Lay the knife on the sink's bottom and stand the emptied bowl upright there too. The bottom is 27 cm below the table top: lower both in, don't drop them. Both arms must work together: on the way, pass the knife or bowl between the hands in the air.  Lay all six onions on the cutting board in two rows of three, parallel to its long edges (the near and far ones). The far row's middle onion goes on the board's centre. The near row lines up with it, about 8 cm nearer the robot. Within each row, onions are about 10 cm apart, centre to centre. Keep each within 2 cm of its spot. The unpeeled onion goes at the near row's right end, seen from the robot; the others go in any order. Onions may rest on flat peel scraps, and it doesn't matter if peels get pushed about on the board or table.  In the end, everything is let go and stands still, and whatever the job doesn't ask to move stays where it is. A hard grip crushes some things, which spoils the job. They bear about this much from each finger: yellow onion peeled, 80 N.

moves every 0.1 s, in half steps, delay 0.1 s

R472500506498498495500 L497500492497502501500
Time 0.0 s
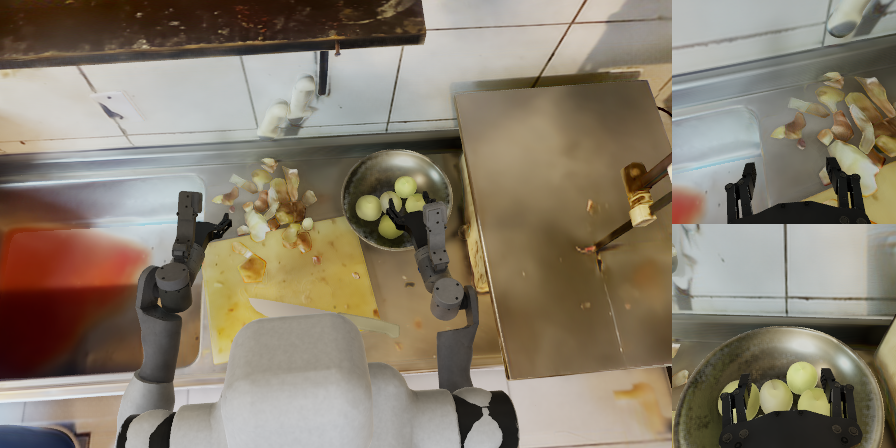C569 R543769369479525594598502521072e566761228 L431775361505559581600502492072e412762236

R445498513496496489500 L492502485494506504500
R428492516498494490500 L488500483492506503500
R428492516498496490500 L486500482492506503500
R425496517496496489500e499510544 L489498481492506503500e454476498
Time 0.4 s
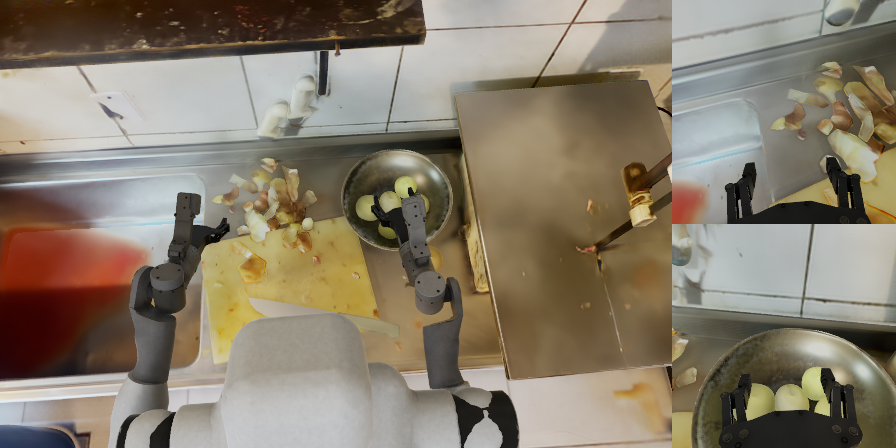C569 R533769372479529593597495523072e565762233 L430775359507562578599503488072e409761236

R422494518498494490500e500510549 L487500480491506505500e447472499
R428494516499492488500 L486500484493506505500
R429496517497494487500 L488500483494508504500
R427494518497496487500 L487500480494508504500
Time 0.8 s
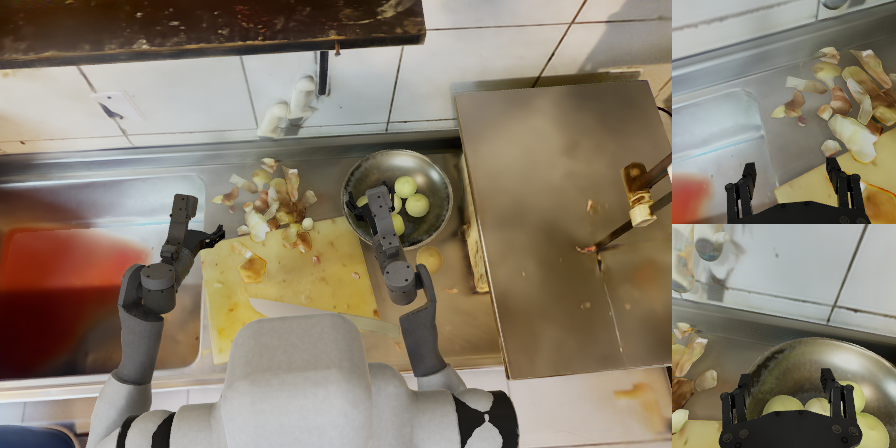C569 R519769375479533592596487526072e563764242 L428776355510567574599504483072e401756236

R428494516498494490500 L487502480491506505500
R428494516498494490500e486502556 L491500482491506505495e453464501
R429496517497496487500e484500559 L490496484494506504495e445456500
R427492518497494487500 L484500483495506506495
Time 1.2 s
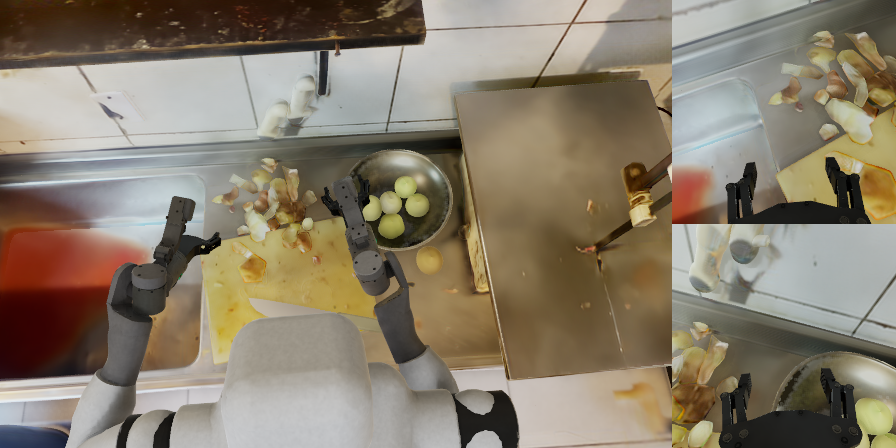C569 R505768378480537591593479529072e558766251 L426776351512572569598505478070e394751236

R428494516497494487500 L489502481492506503500
R428494516499494488500 L487500480491508505500
R428496516496494489500 L487500480491508505500e451446500
R429498517495492487500e480486564 L487502476489508504500e445434500
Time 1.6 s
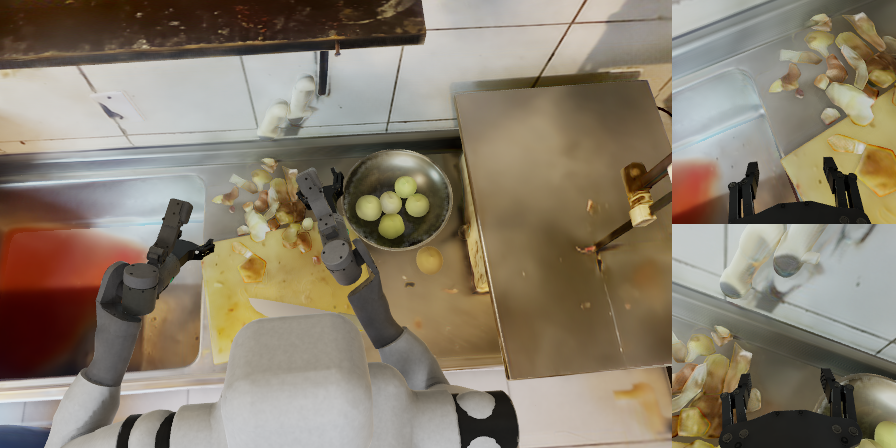C569 R489768381480542588589471534072e551764264 L424776347515576563596505472067e386744235

R428496516497490487500e486482569 L480504472488510507500
R432498516498486486500 L485504466486514506495
R430502515496482485500 L485504463485514508495
R429504514495480484500 L487504463485516508495e454410504
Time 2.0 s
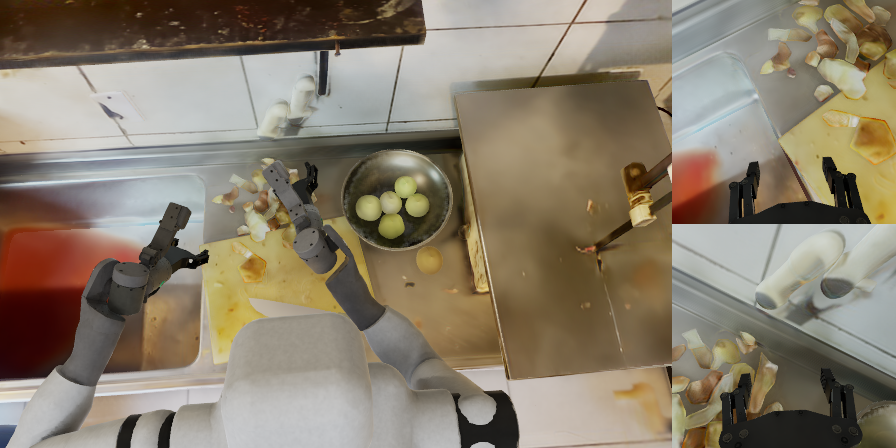C569 R477769384477547585584465542072e547761275 L422777341516582555593506464064e378732235

R429504512493478483500 L494502462486518506500e452394508
R429506512493476483500 L495506460484520510500
R433508514493474483500e500450582 L503504462485520508500
R437510511491470482500e505442585 L511504463488520507500e480418519
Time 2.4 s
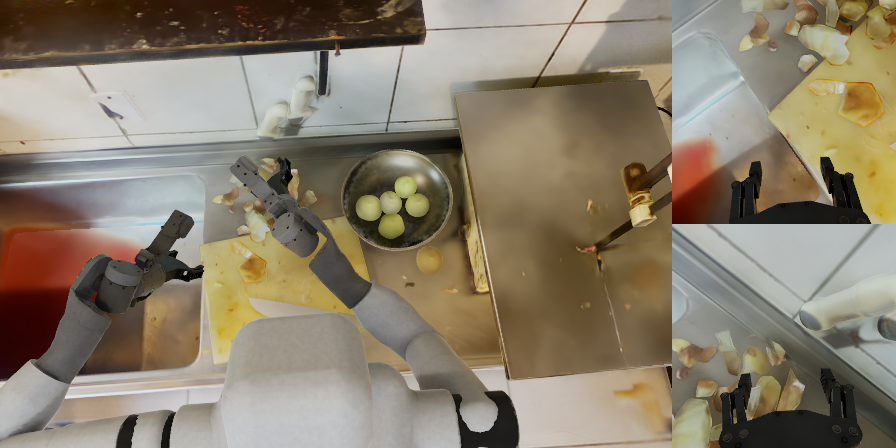C569 R462771385468555577571459558072e544755288 L421777333519588544587505451061e371716237

R447508516492470480500 L519504465488522505500e482420522
R461506512489472481500 L527504467490524506495
R469504509487472480500 L536500471493524505495
R488500507484476479500 L553498475495524502500
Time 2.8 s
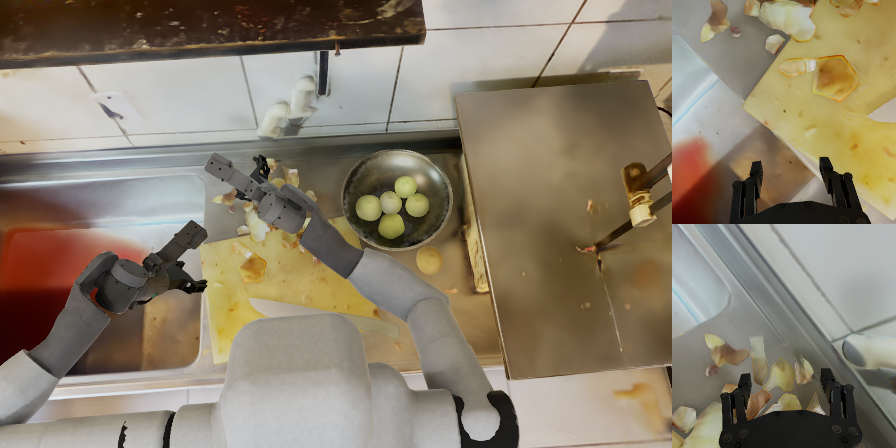C569 R450775386460567563550458576072e544742303 L425778326521592533578505438058e368707241

R502498505482478478500 L561498481496524500500e505530527
R519492503481480480500e512408557 L569498483498524499500e502512537
R533490501478482480500e515404552 L567498486500524500500
R555484502479484479500 L567498486500524500500
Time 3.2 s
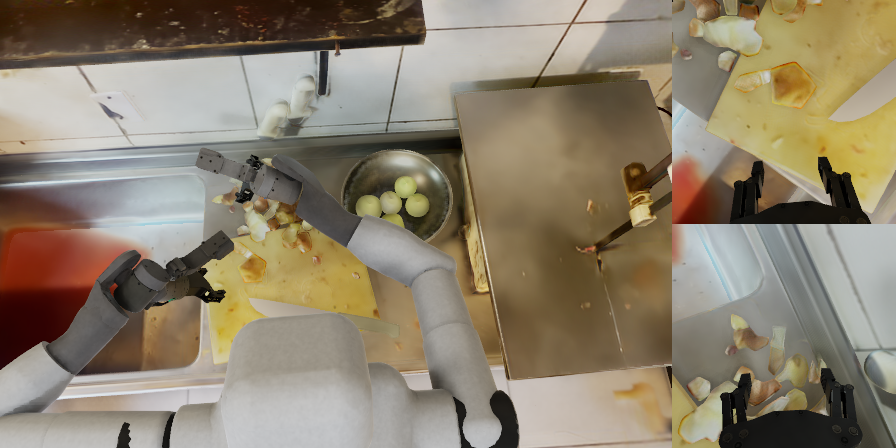C569 R450775383461581543530468590072e545726315 L438778321526593526566503425057e369712247

R562482497477486478500 L567498486500524500500
R569484496477490478500 L567498486500524500500
R572486495479490479500 L567498486500524500500
R573490496482490482500 L565498485500524500500
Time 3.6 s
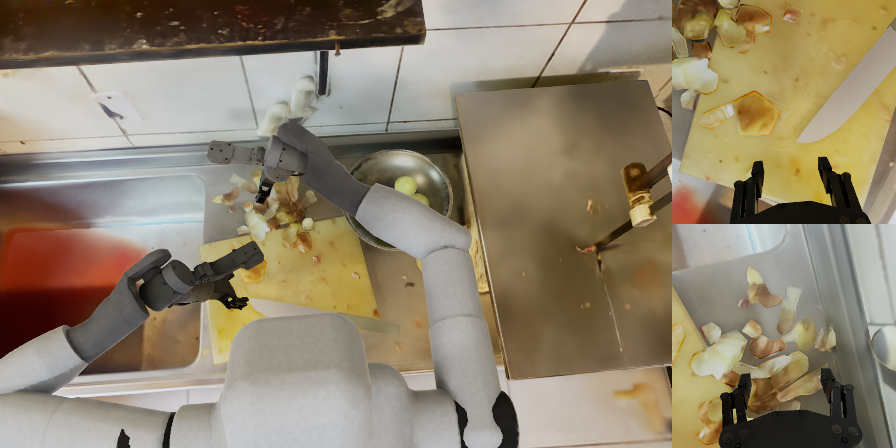C569 R462773380470593522516482597072e548709321 L451778318530593521553502415057e371712257

R574492499484492483500 L565498485500526500500
R575496497487494485500 L565500485499526502500
R574498499492494485500 L565500485499524502500
R575502497493494488500 L564500487502522501500
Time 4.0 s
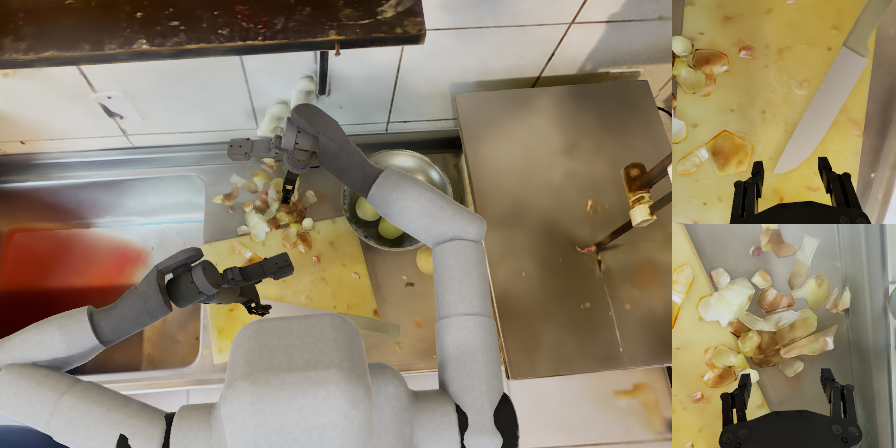C569 R477772378480598509508493599072e551701323 L465778315533593515537502407057e375711270

R572502495495494488500 L564500487500522500500
R573506496498494490500e540466500 L563502484497524501500
R571506497500494491500e541466498 L563502486499524502500
R580506501501496489500 L565502485500524500500
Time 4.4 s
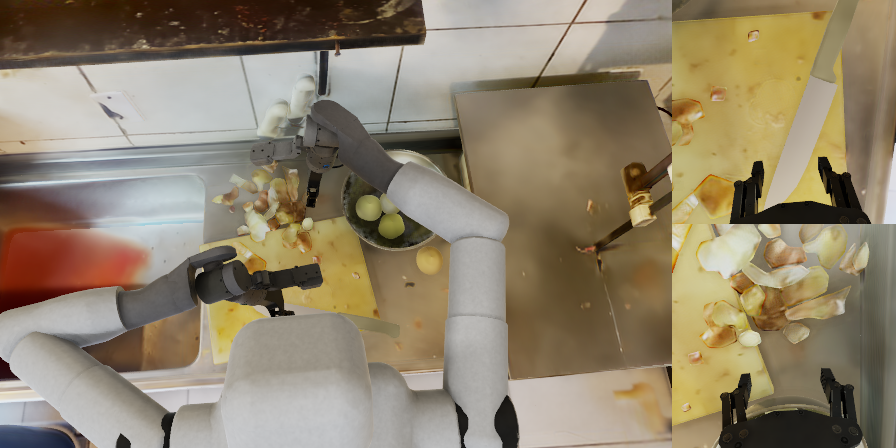C569 R491773376486599504503496600072e559696323 L479778312535593509521501402057e382711283

R576506495498496490500 L566502483500524500500
R572508495498494490500 L565502485500524500500e553470564
R569506496497494492500 L563502486499524502500e558458564
R565506494497496492500e530472493 L552500494501520503500
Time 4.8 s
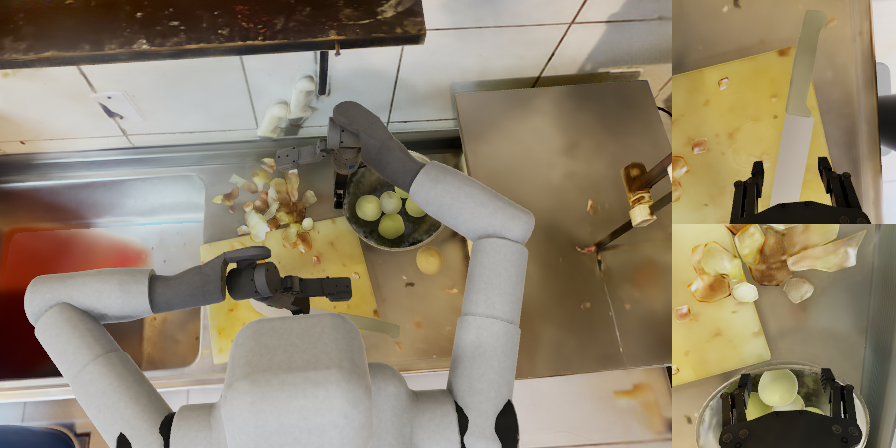C569 R506774375493600503499497600072e567692321 L493779308537593502504500400057e392709295

R543504499e516470495 L537500493500512500500
R538500501501498494500 L529502494500510500500
R537502498 L530502493500512500500e536458531
R534504499500498496500 L532500494500512500500e539448530
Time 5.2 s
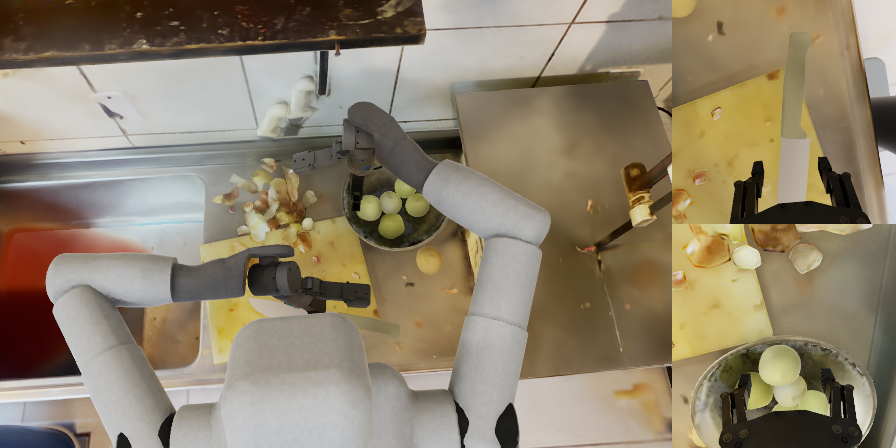C569 R516775374497600501497498600072e571688320 L502779306537593497492499400057e401705303

R528502498 L519502503503508504500
R521502497499498497500e504478497 L516502499501506503500
R521502499e501476498 L515502496500506500500e522466513
R521498503 L513502497500506500500e522458513
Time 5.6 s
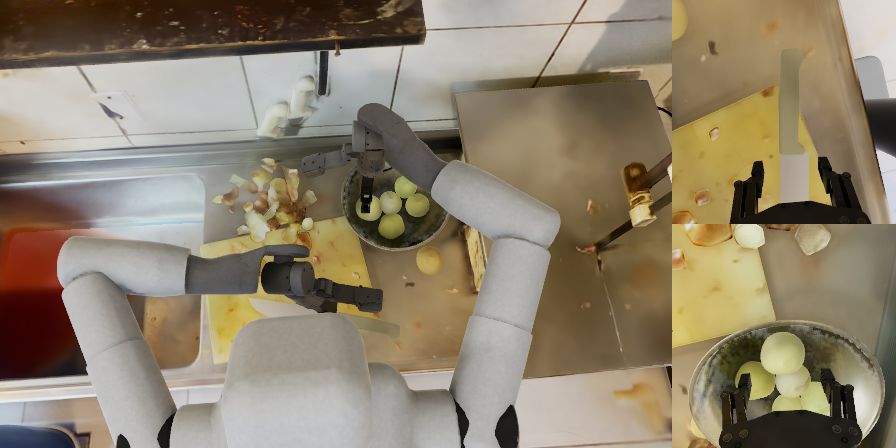C569 R520776374498600501496499600072e573686319 L506779305536593495488500401057e406699307

R515500501501498498500 L507502504504506502500
R516502499 L512500499
R516502499499498497500 L513500497500504500500
R511500501e496486500 L507500499e515476505
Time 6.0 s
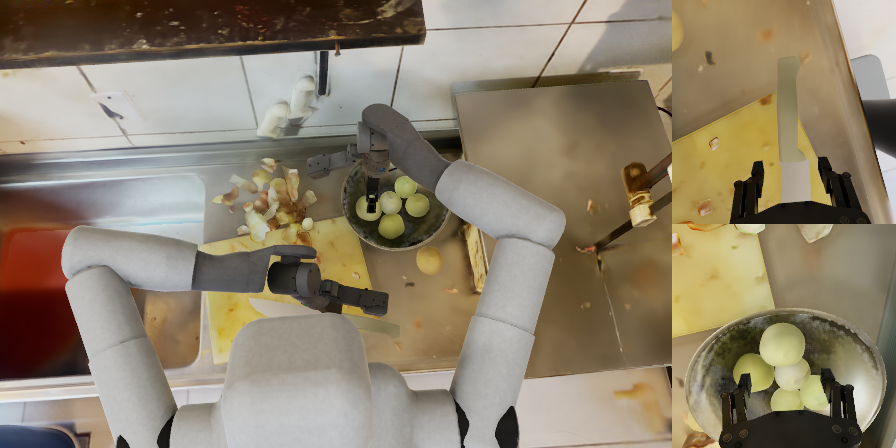C569 R523776374499600501495499600072e574684319 L508779305536593495484501401057e409694309

R504500502e493486501 Le510476503
R502498505 L497502505
hold
hold
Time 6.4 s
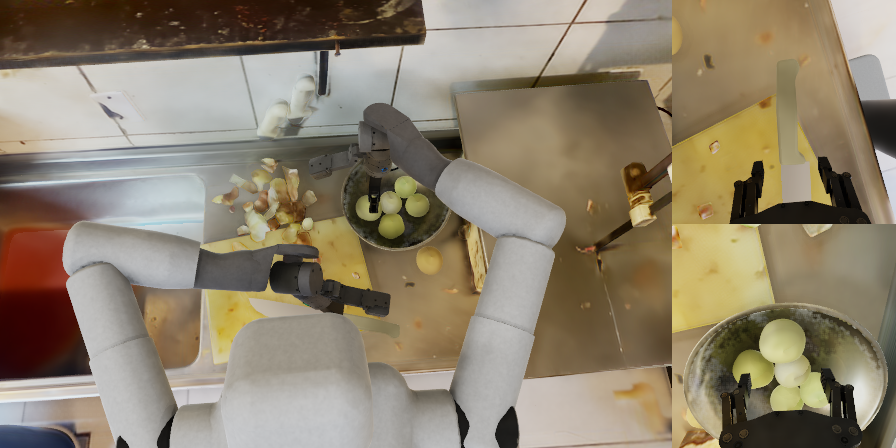C569 R524776374500600501494499600072e574683319 L509779305536593495483501401057e411692309

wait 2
R498530499 L509526495
R497556496 L518548491499502502500
R498552490 L515544487
R499542493 L515536492
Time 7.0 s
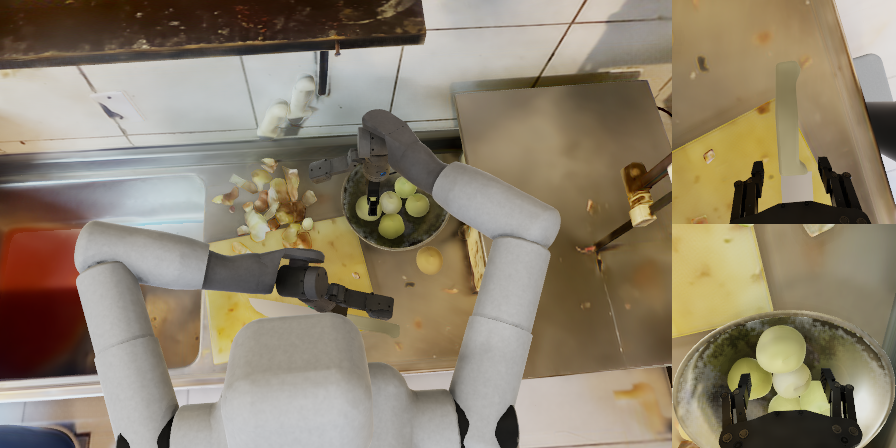C569 R524782374500600501494499600072e573686319 L511784304535593494482501402057e414695311

R500540500 L513536495e521508508
R499540497 L512534495e521506508
R499532497 L505526498
R501524498 L505520498
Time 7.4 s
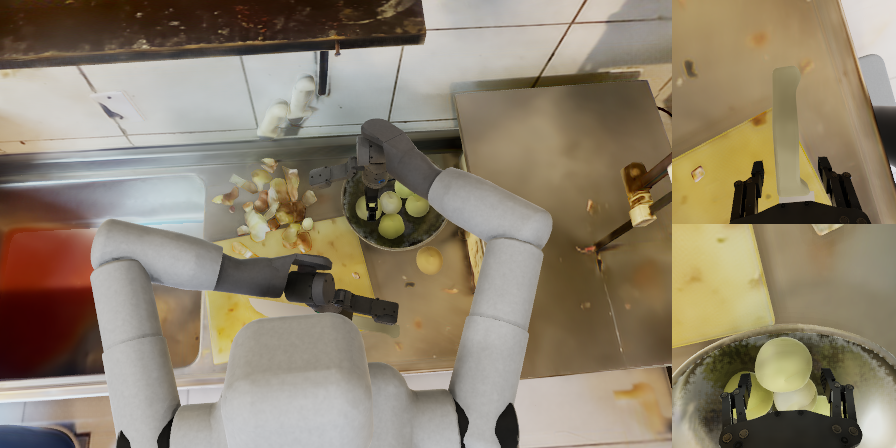C569 R524790374500600501494499600072e572690320 L514791303535593494482501402057e418697312

R501520498 L505518498
R501518498 L505516498
R501518498 L505514498
R501518498 L505514498
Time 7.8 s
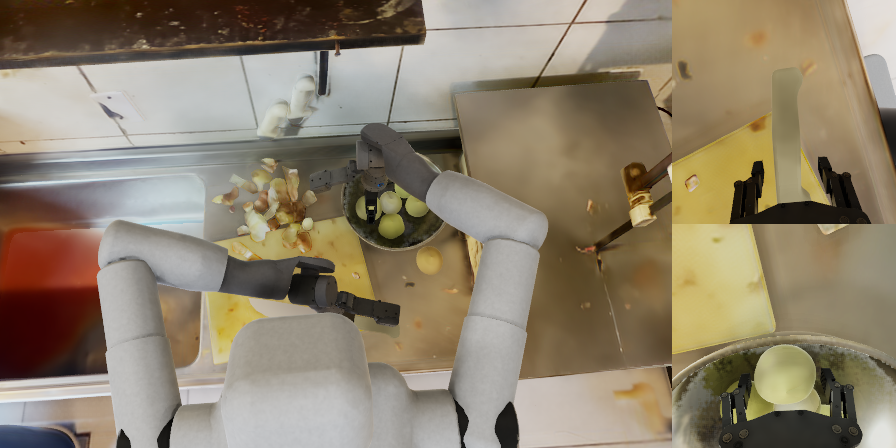C569 R523793374500600501494499600072e571693320 L515794303535593494482500402057e420699313

R501518498 L505514498
R501512498 L503510499
R502504501 L500504500
R502502501
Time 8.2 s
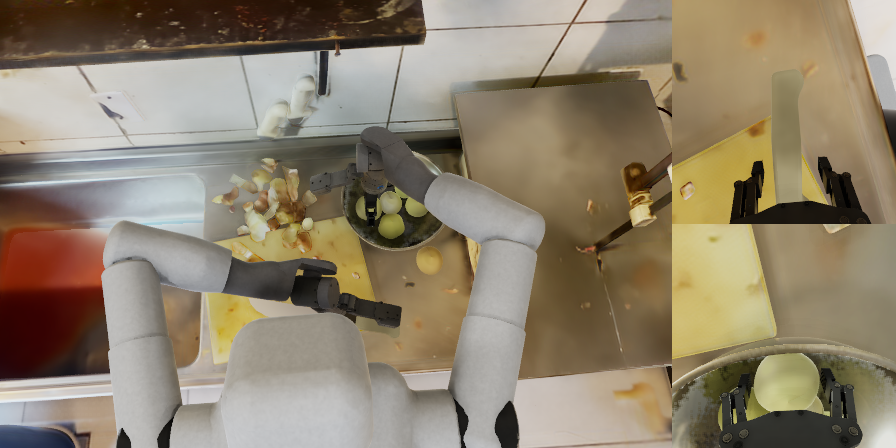C569 R523796373500600501494499600072e571694321 L515796303535593494482500402057e421701313

hold
hold
hold
R501502498500500500460 L500500500500500500460
R500500500500500500460 L500500500500500500460
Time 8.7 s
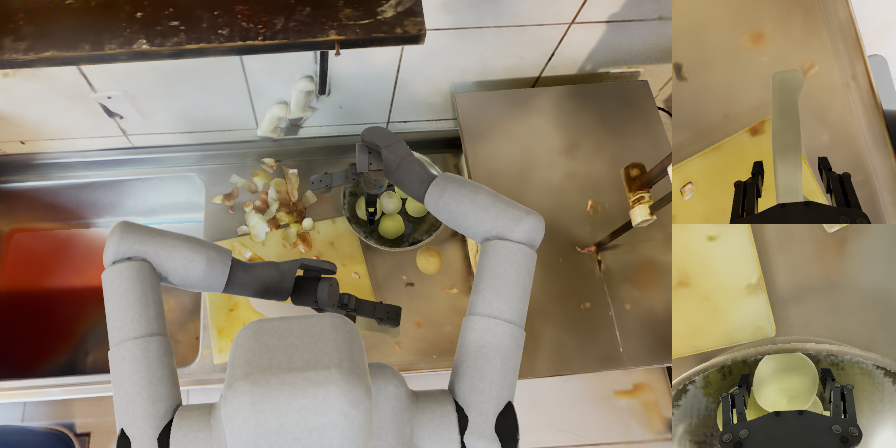C569 R524796373500600501494499600068e571694321 L515796303535593494482501402050e421701313

R500500500500500500460 L500500500500500500460
R500500500500500500460 L500500500500500500465
R500500500500500500460 L500500500500500500465
L500500500500500500465
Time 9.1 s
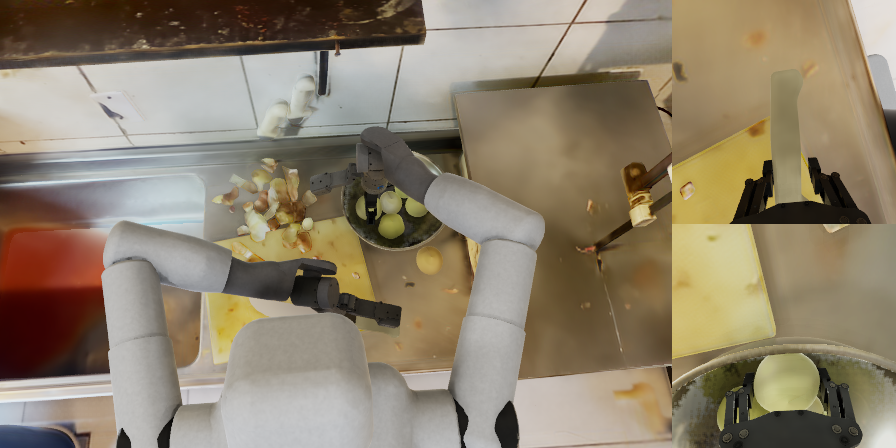C569 R524796373500600501494499600064e571694320 L515796303535593494482500402036e421700313

R500486500 L491472500
R500470500 L483444498
R501468503 L487440503
R500456504 L474446503
R499440502 L455446500
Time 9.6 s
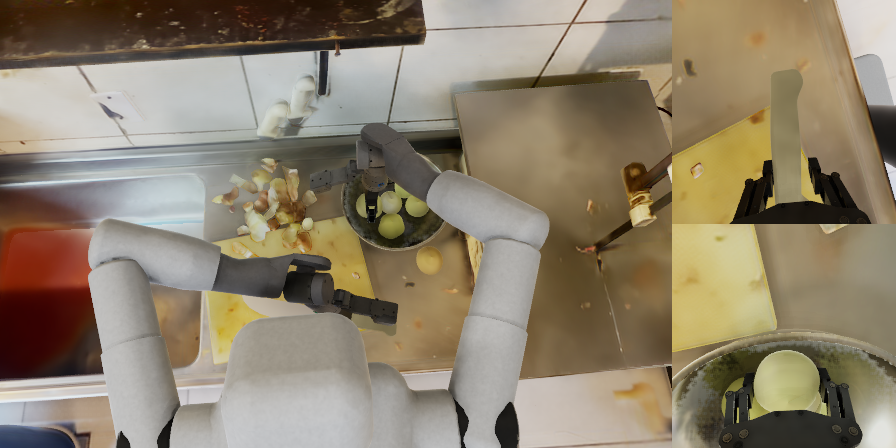C569 R524791373500600500494500600064e572691320 L512788303535594494482500402036e416695311

R498428504 L441460502501498498490
R498428504 L437476502
R491436500 L431492500e438470463
R485442495504496502490 L429496499500496500490
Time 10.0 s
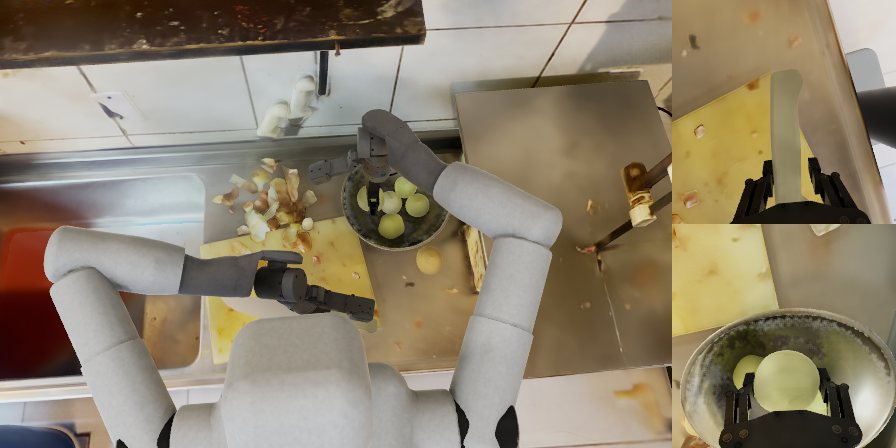C569 R524779373501600500494500600064e574684319 L500781303536593494483500401036e404689305

R476456486503494504490 L427498500
R472468484501494503490 L429498499
R468480480501492503490e490472497 L429498499500498500490
R464486478503490504490e490474497 L429498499
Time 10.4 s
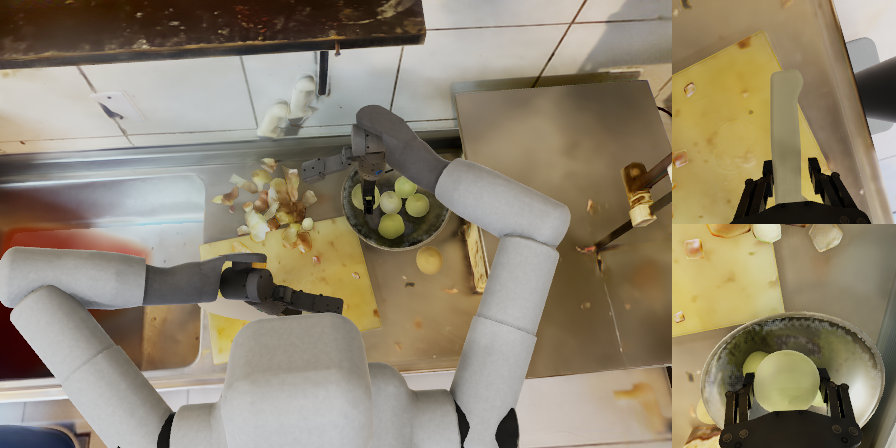C569 R519772370499600501491499600064e574679318 L485781303536593495484500401036e391685295

R470494479502488501490 L429498499500496500490
R468498475501490503490 L428498501e444504428
R466500474501490503490 L429498499500496500490e446512424
R464498473501490503490 L432498498
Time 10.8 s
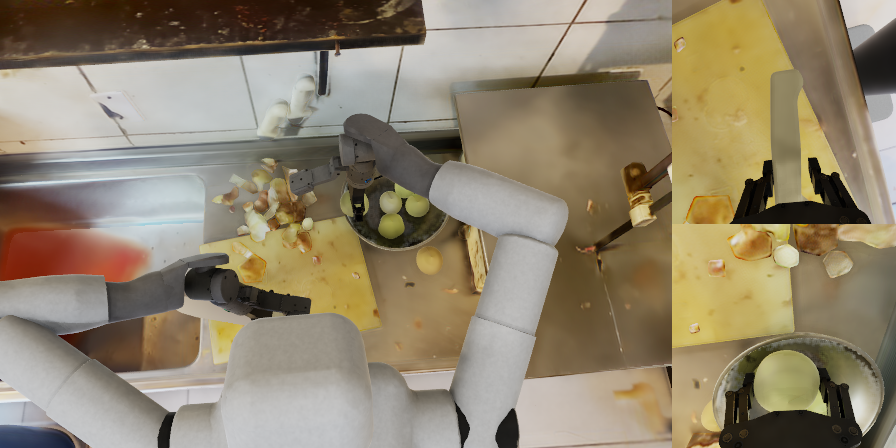C569 R513771365498600502483498599064e573677318 L470781303535593496486501401036e380684282

R463498475503490504490 L432498498498496499490
R463498475503490504490 L433498500
R463500475501490503490 L432498502500496500490e463540408
R464500473501490503490 L429498503e467550404
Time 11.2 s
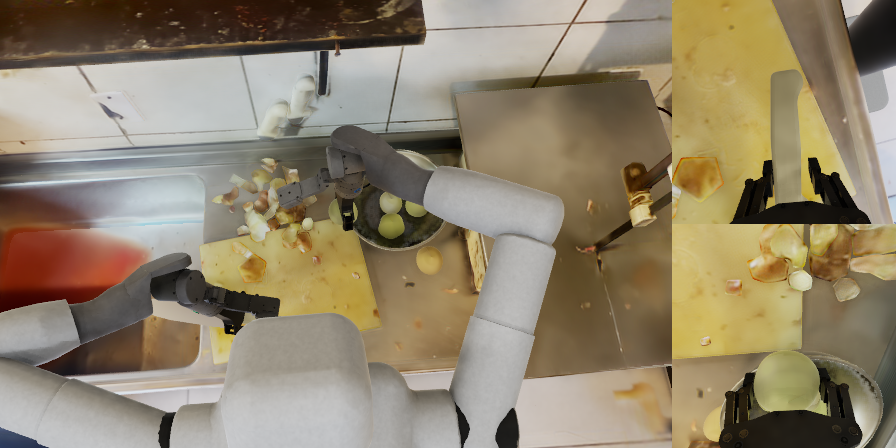C569 R507771360496600503477496597064e571677318 L455782302535593495487500401036e372686266

R464500473501492503490 L432498502501492498490
R464500473501490503490 L433498505501494498490
R464500473501490503490 L431498504
R463500475501490503490 L431498504501494498490
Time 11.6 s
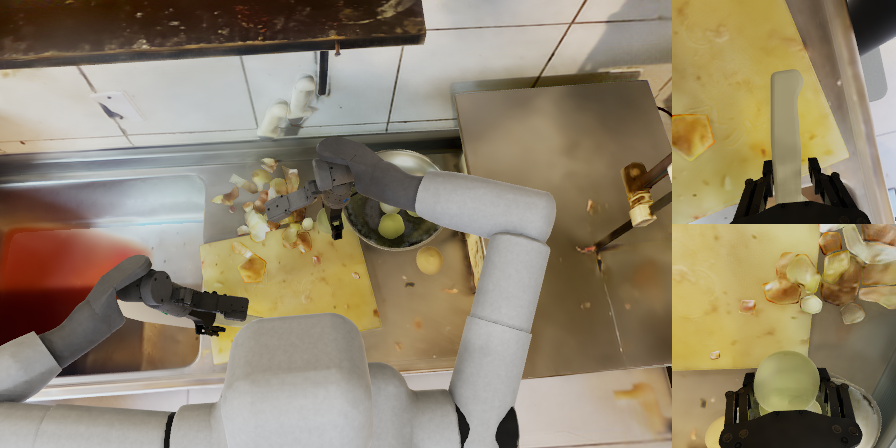C569 R500772355494600503471495595064e569677319 L441782302535593496489500401036e368694248

R463500475500490504490 L431498504501494498490
R464500473500490504490 L429498503
R464500473501490503490 L428498505502496501490
R464500473501490503490 L429498508
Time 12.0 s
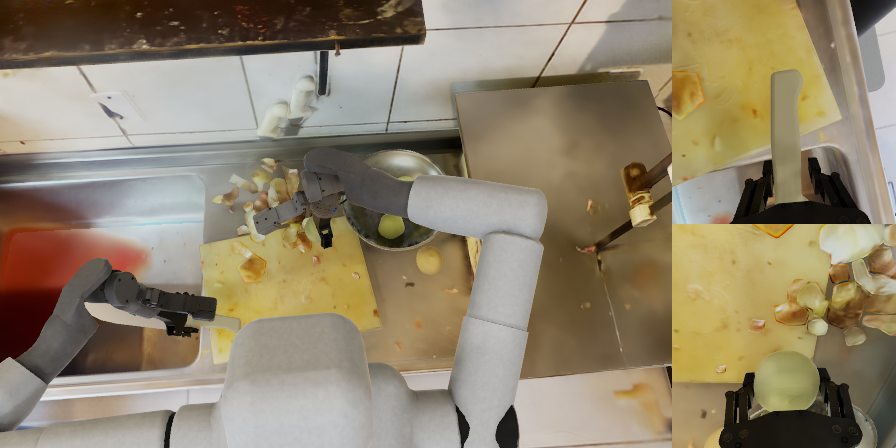C569 R494772350492600503464494593064e567678320 L426782301536593496490499400036e368699235

R464500473501490503490 L428500507503494499490
R466500474501490503490 L428500507503494499490e504494473
R464500473501490503490 L430506506e503484486
R464500473503492504490 L430514501
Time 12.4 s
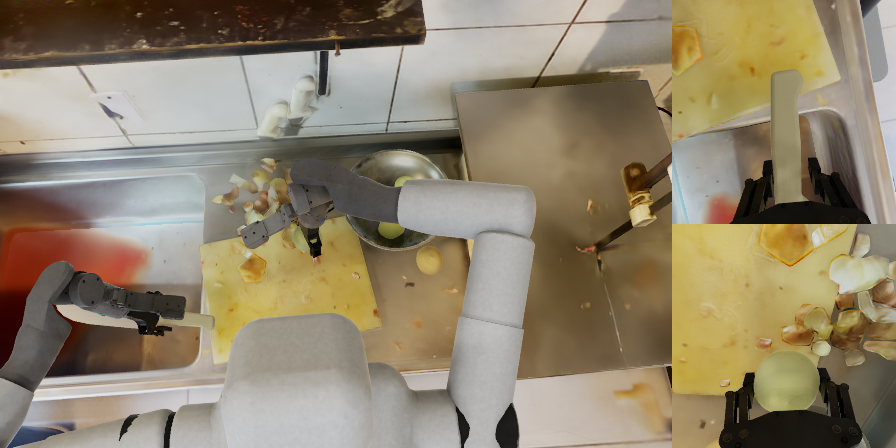C569 R487773345490599504458493590064e564678320 L412782302536593498492501400036e369700228

R464500473503490504490 L432524498497496501490
R465500472500490504490 L435532501
R464500473500490504490 L445544500500496500490
R464500473501490503490 L451552500
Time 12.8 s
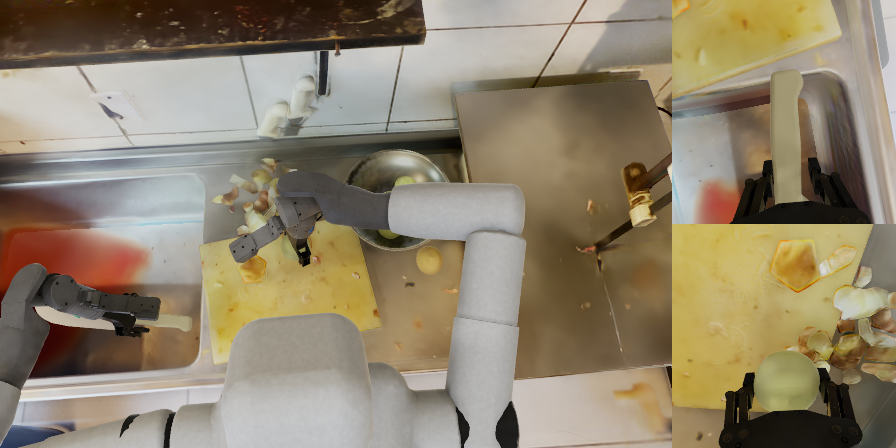C569 R480774340488599504452491587064e560679321 L397789303536593499494501400036e369699229

R464500473501490503490 L462558497
R464498473501490503490 L468564498
R466500474501490503490 L478568496
R464500473501490503490 L485570495
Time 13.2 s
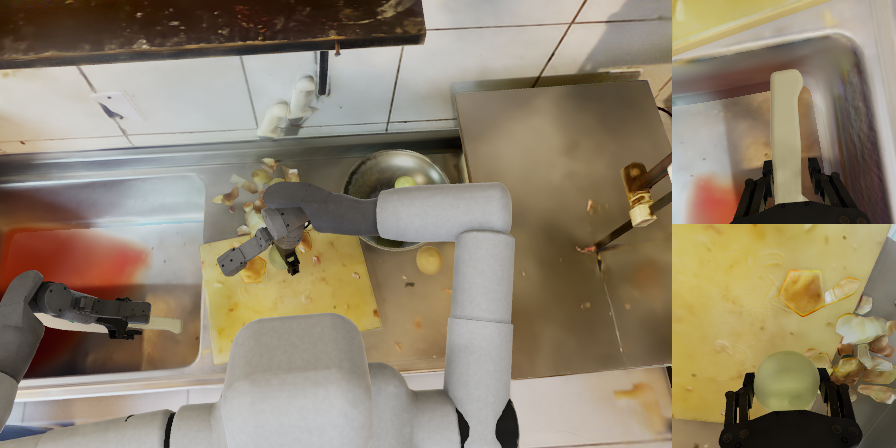C569 R474774335486599504447490584064e556680322 L391800303536593499495501400036e368698233

R464500473501490503490 L492570494
R463500475503490504490e480518504 L494572495
R465500476503490504490e483520503 L495572496
R466504470498490504490 L496572494
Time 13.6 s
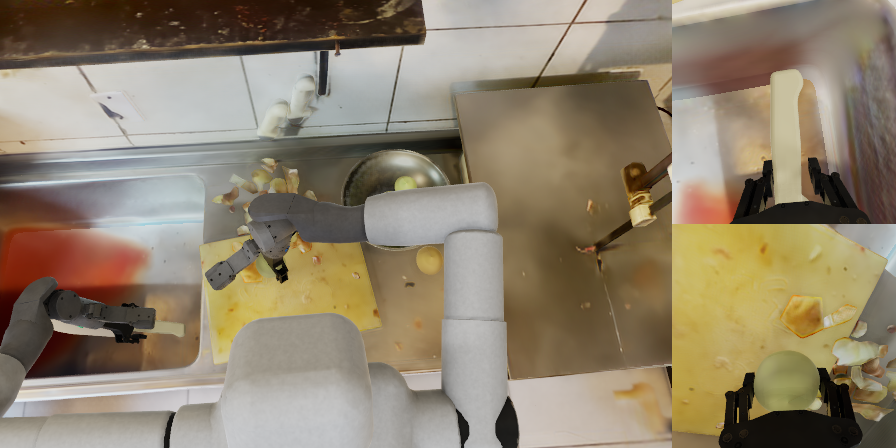C569 R467774331485599504442487580064e552682322 L389815303537593500495502400036e368698244

R465504472501490503490 L496574494e505526549
R465506476501492503490 L495572493e507534544
R466510479501492503490 L498572495
R467516481501492503490 L497572496
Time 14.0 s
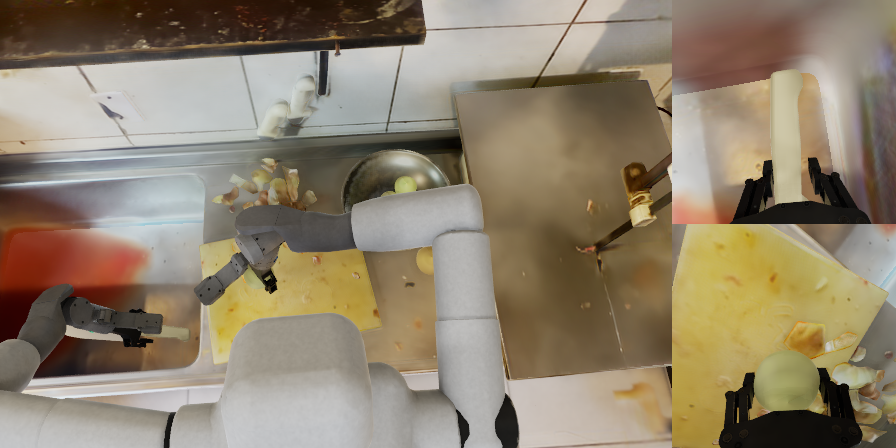C569 R461776325483598503437486576064e547685322 L389829303536593499495501400036e369703255

R472524484501494503490e481534502 L497574496
R478532487e484540501 L496574494
R478532485497496501490 L496572494
R480532490 L495572496
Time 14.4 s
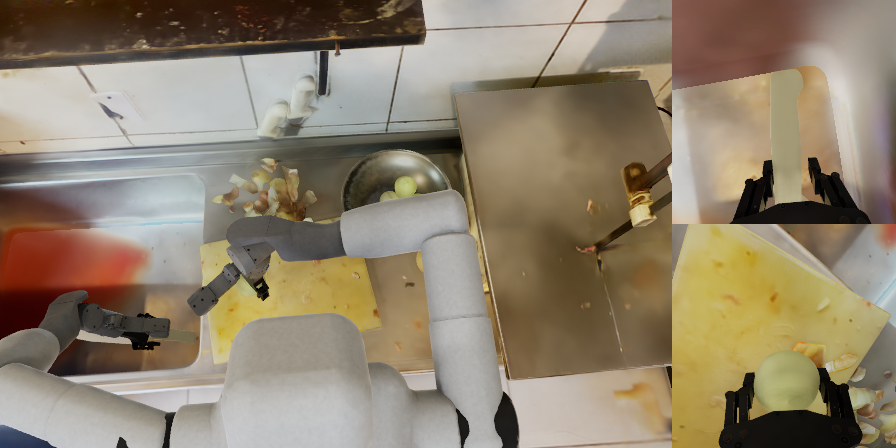C569 R455782322481598503433485573064e543691322 L388846303537593499495501400036e373712266

R488534497 L495566496
R493524496 L495544496e518540509
R494518499e500528500 L496536498e514536503
R493518501e501530498 L500534504
